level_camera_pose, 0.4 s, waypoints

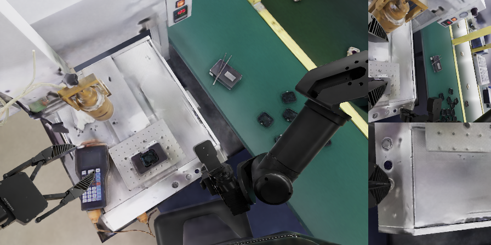R 79 788 47, -16 95 27, 86 0 51, 0. L -210 494 46, 59 54 60, 59 22 -78, 59. Camera 754, 0 97 25, 100 0 0
R520697262484595527586500551000 L448623262559554560559522422059

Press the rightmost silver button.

R519698262484595527586500552000 L448623262559554560559522422060
